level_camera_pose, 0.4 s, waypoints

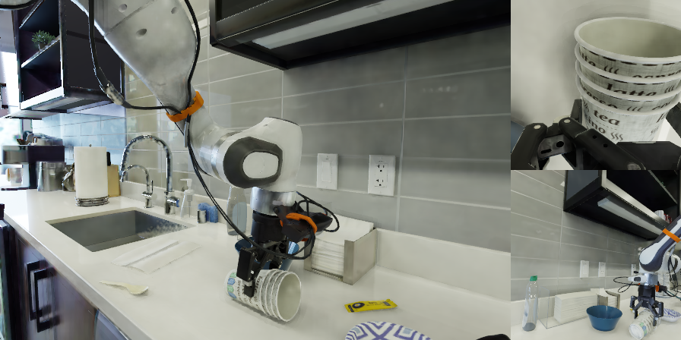R 15 296 582, -10 99 8, -60 0 -80, 78. Camera 341, 0 9 100, 100 -1 0
R504574396490599508440500420078

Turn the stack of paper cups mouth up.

R507577395489599509440500420078
